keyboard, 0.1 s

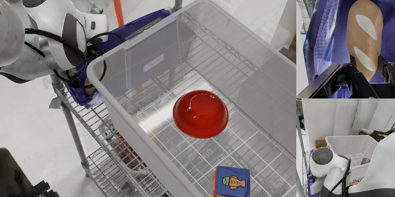R -125 815 662, 29 93 23, -68 2 73, 38. Camera 907, 0 83 55, 100 0 0

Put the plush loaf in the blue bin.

> z15
